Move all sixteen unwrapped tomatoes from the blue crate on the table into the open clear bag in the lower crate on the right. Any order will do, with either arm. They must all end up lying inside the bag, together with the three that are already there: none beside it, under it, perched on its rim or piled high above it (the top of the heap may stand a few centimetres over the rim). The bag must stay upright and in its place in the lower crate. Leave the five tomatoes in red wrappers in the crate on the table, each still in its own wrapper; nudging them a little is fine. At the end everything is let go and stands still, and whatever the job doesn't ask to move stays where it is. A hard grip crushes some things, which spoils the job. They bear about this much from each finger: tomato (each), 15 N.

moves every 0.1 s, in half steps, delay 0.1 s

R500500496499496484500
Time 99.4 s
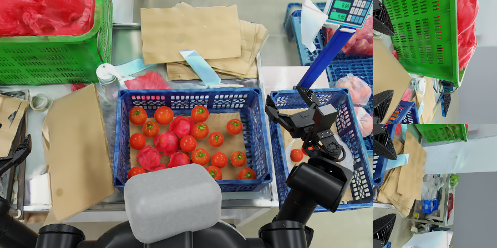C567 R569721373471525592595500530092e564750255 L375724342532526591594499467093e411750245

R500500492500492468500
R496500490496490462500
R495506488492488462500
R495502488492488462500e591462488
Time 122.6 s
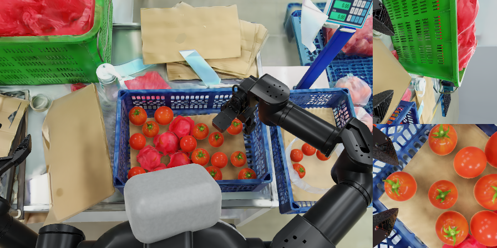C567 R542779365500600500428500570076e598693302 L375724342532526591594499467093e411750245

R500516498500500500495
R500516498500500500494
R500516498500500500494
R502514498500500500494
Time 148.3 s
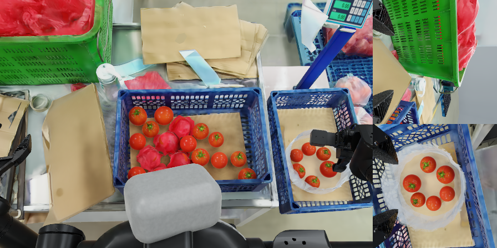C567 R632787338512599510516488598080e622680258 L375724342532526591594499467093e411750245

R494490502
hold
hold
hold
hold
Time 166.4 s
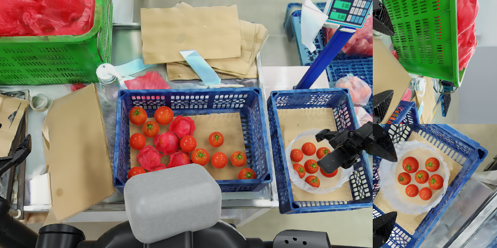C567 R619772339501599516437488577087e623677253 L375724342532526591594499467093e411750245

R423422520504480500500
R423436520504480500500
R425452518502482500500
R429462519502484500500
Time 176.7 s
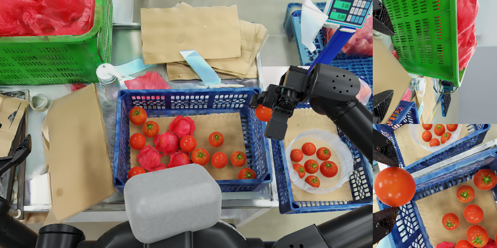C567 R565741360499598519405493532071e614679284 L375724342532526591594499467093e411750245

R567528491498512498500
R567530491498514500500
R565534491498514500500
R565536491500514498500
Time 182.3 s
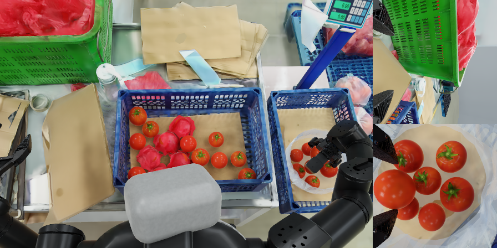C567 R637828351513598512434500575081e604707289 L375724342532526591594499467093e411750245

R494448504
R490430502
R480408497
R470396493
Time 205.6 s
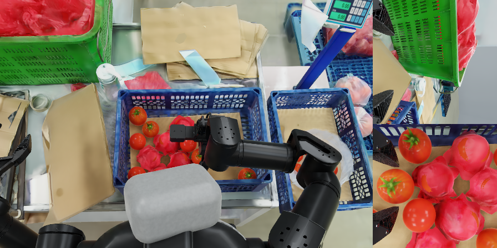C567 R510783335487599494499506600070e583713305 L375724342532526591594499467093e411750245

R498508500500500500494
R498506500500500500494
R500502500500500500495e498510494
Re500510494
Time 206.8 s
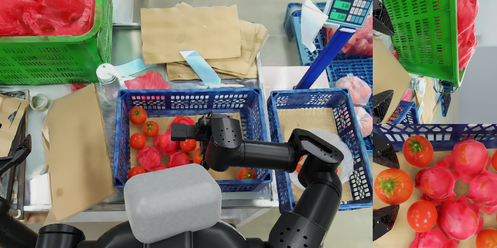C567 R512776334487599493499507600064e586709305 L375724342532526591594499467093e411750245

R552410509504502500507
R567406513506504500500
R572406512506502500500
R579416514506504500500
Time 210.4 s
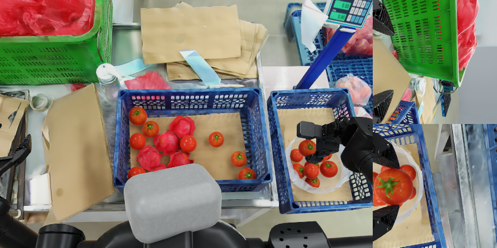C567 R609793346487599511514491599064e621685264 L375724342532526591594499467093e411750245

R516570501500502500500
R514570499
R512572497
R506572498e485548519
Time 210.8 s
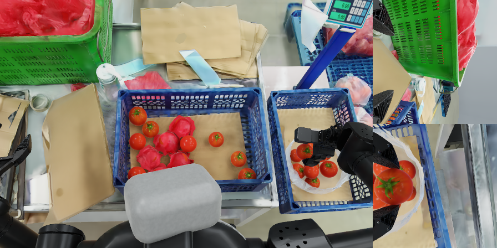C567 R611807347487598512515490598064e618691269 L375724342532526591594499467093e411750245

R502570500e483550517
R502544498
R502536498
R504534504
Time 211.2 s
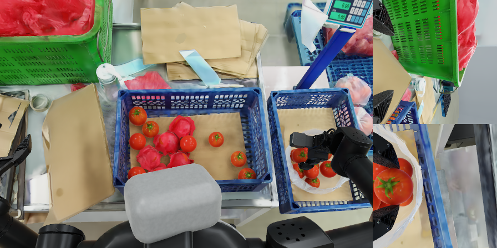C567 R612817347487598512516490598064e615699273 L375724342532526591594499467093e411750245

R498538500
R502528498
R504524498
R504520498
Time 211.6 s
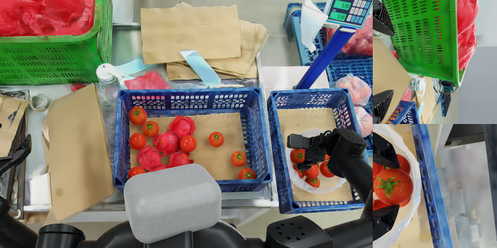C567 R611823348487598512516490598064e613702275 L375724342532526591594499467093e411750245

R502518496
R502516498
R502516498
R502516498
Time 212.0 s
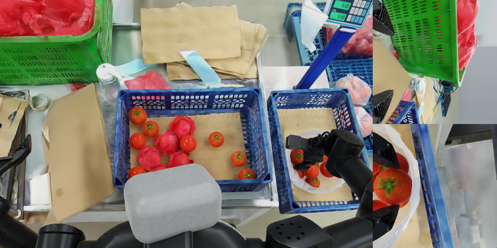C567 R610827348487598512516490598064e612705276 L375724342532526591594499467093e411750245

R502514496
R502508498
R504502498
R504500498
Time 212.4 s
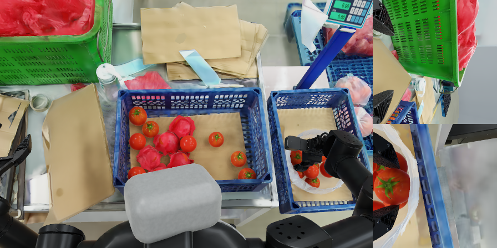C567 R610828348487598512516491598064e611706277 L375724342532526591594499467093e411750245

R502500496
R502500496
hold
hold
hold
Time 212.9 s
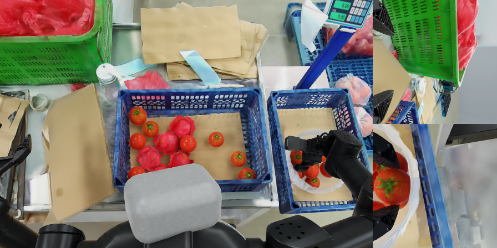C567 R611828348487599511515491598064e611706277 L375724342532526591594499467093e411750245

hold
R502500500500500500514
R502498500502500500510
R502496500502502500507
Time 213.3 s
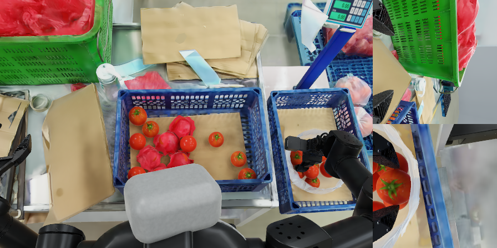C567 R611828348488599512515490598072e611705277 L375724342532526591594499467093e411750245

R500496500
R498484502
R500474500
R502450500
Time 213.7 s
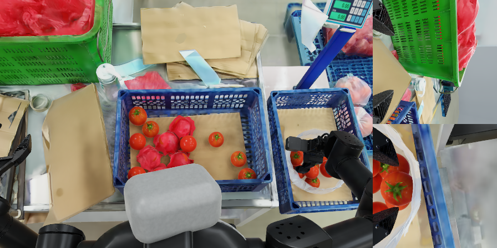C567 R612826347488599511516490598073e613703275 L375724342532526591594499467093e411750245

R502434500
R510412500
R518400497
R524394495
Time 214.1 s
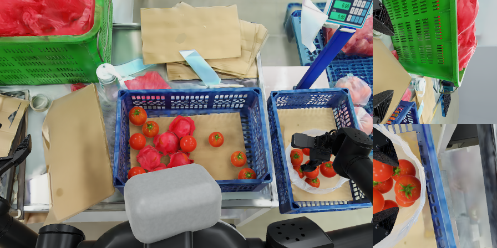C567 R614810345488599511516491598073e618694269 L375724342532526591594499467093e411750245

R524394495
R516406497
R510416498
R498438500
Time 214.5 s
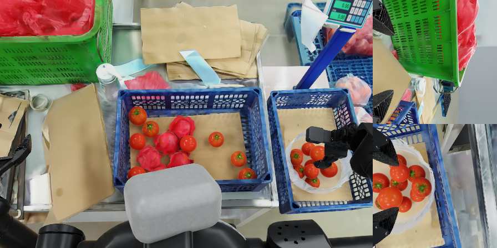C567 R618792343488599511516491598073e621684262 L375724342532526591594499467093e411750245

R494452504
R492474504
R498488504
hold
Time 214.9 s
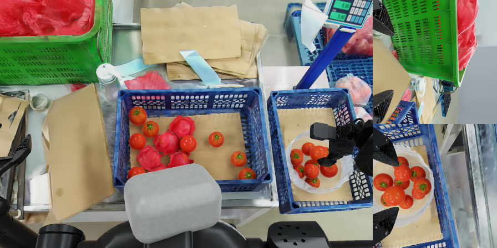C567 R618786343488599512516490598073e622680259 L375724342532526591594499467093e411750245

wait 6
R496486500
R492472500
R484448501500494498500
R478432501500488498500
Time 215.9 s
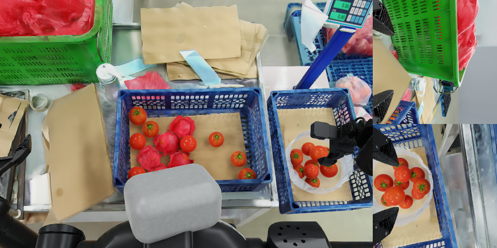C567 R616780342488599511515491599073e622678257 L375724342532526591594499467093e411750245

R462416504504482498500
R448408503504480496500
R430414505502478496500
R420422508504476496500
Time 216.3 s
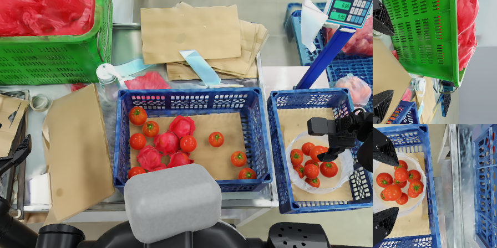C567 R606763342488599510501490600073e623674254 L375724342532526591594499467093e411750245

R424440506504476496500
R434454505504480496500
R436466505502482498500
R432470507502480498500
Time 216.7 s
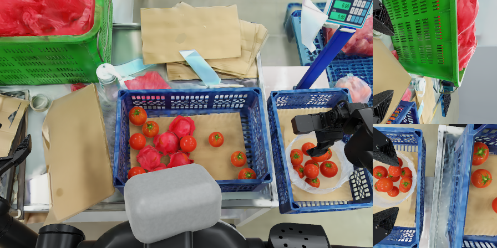C567 R591754342489599510486489598073e622674255 L375724342532526591594499467093e411750245

R431476509502480498500
R430480507502482498500
R430482507502482498500
R428484506502480498500
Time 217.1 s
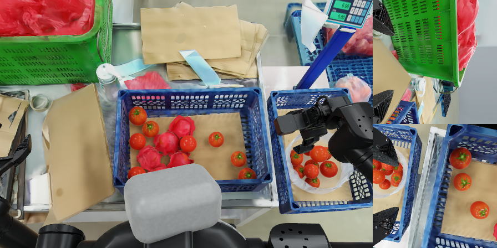C567 R578750343489599509474489596073e622677260 L375724342532526591594499467093e411750245

R428488506502480498500
R428492506502480498500
R428496506502480498500
R428498504502480498500
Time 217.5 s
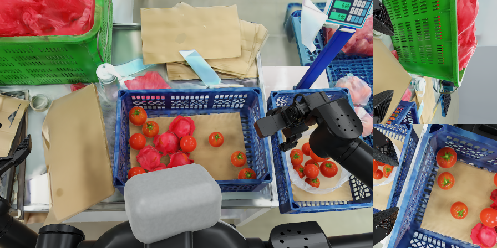C567 R564748344490599508460488591073e620682269 L375724342532526591594499467093e411750245

R426500504502480498500
R426504504502480498500e475544551
R426508504502480498500e471546553
R426512502500482500500
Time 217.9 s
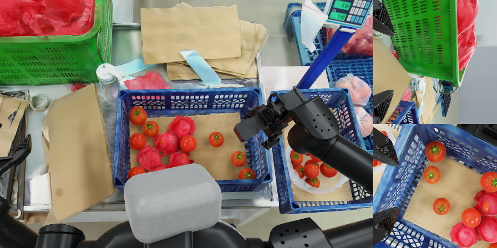C567 R549748345490599508448488584073e615688279 L375724342532526591594499467093e411750245

R428514502500482498500
R430516503500482498500
R432520503500482498500
R434522505500482498500
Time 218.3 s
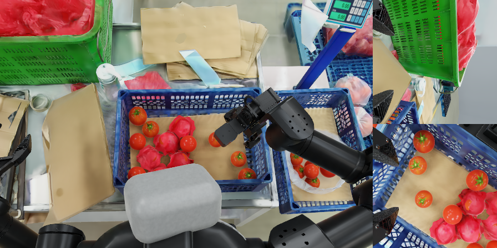C567 R535751345491599507437488577073e609695289 L375724342532526591594499467093e411750245

R432524505500484498500e464508548
R434526505500484500500e462504546
R436528505500484498500
R438532505500486498500
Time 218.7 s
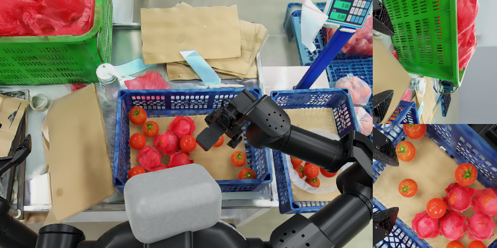C567 R522756346491599507428489569073e601698298 L375724342532526591594499467093e411750245

R438536503500486498500
R442536503500488498500
R464524502500492500500e475492525
R470520503500494500500e481486521
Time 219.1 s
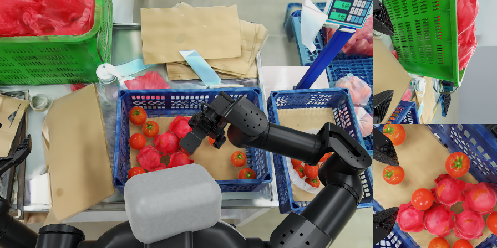C567 R510763346490599505423489562073e593701304 L375724342532526591594499467093e411750245

R474520507502496498500
R470524503500496498500
R478520501500496498500
R482518503
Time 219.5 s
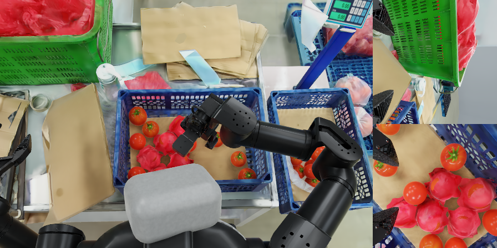C567 R505766347491599506421489560073e589700307 L375724342532526591594499467093e411750245

R484516501
R486514501e490490509
R488514501e492488510
R492510504
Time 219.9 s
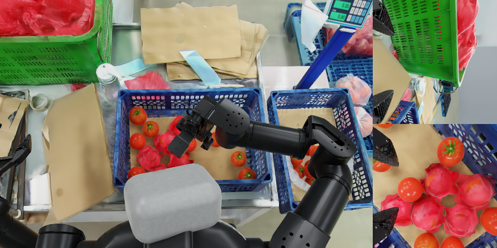C567 R502769347491599506420489559073e587700309 L375724342532526591594499467093e411750245

R490512502
R490510502
R494506502
R498504500
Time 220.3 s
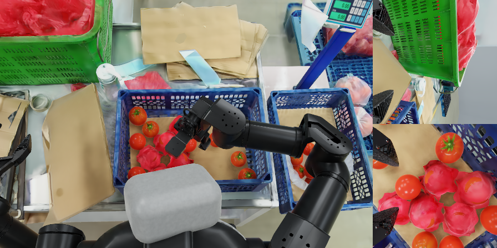C567 R501770347491599506420489559073e585700310 L375724342532526591594499467093e411750245

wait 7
R498512500
R498524502
R498534500
R496536500
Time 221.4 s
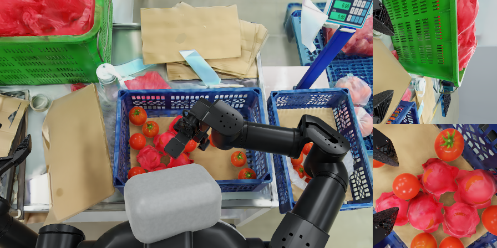C567 R500774347491599506421489560073e584702310 L375724342532526591594499467093e411750245

R496534498
R498530498
R500518500
R500516500
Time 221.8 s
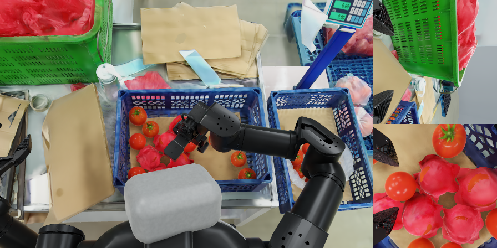C567 R500780347491599506421490560073e583704309 L375724342532526591594499467093e411750245

R498514502
R498514498
R498512500500500500495
R498514500500500500495
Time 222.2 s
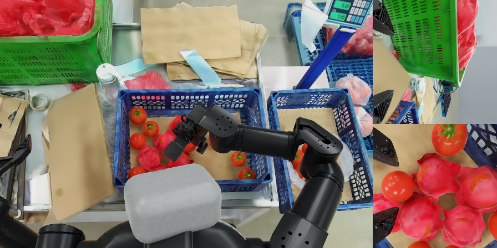C567 R499782348491599506421489560073e583705309 L375724342532526591594499467093e411750245

R500512500500500500495
R500510498500500500494
R500510500500500500494
R500506500498500500494
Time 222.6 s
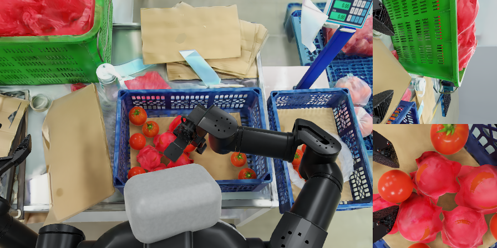C567 R499784348491599506421489560066e582706309 L375724342532526591594499467093e411750245

R500502500500500500494
R500500500500500500494
R498498498500500500494
R500500498
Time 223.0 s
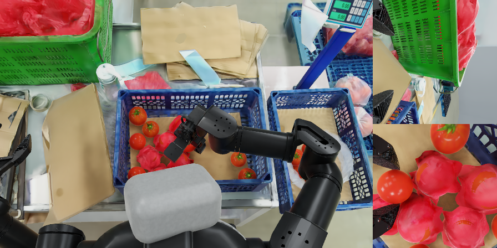C567 R499785348491599506421489560061e582706309 L375724342532526591594499467093e411750245

hold
R502482498
R506466498500498500507
R510442502
